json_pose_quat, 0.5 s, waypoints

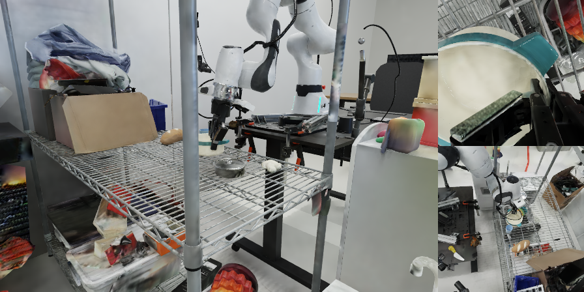R 649 54 38, 19 -7 -98, 34 94 0, 4. Camera 1252 810 293, -62 -74 -25, -77 64 0
{"arm": {"position": [0.649, 0.054, 0.038], "rotation": [0.101, 0.170, 0.980, -0.016], "gripper": 0.004}}

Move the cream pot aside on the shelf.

{"arm": {"position": [0.648, 0.054, 0.078], "rotation": [0.101, 0.169, 0.980, -0.016], "gripper": 0.000}}
